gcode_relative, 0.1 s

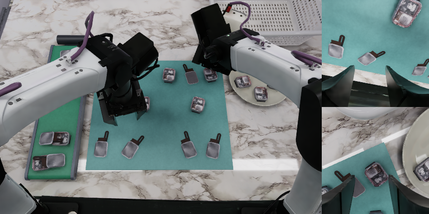R 435 -147 65, 60 -21 -77, -36 -93 -2, 55. L 244 93 91, 12 7 -99, 33 -94 -2, 52. Camera 7 3 704, 40 0 -92, 2 -100 1

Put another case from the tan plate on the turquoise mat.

T1 G91 G1 X0.8 Y-13.9 Z-0.8 A-1.0 B-1.0 C-1.2 S56.5
T2 G91 G1 X-2.9 Y-13.3 Z-1.8 A-0.1 B-0.3 C0.2 S52.1
